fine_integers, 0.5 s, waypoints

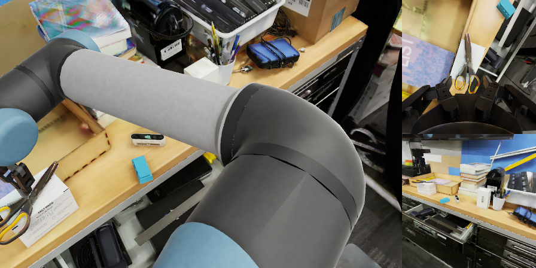R 650 355 525, 0 0 -100, -88 -48 0, 68. Camera 129 301 1176, 48 -37 -80, -61 -79 0
64956,35511,52529,-27022,16019,-46,6807

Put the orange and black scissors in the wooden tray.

65189,35193,45201,-27009,16034,-50,6800
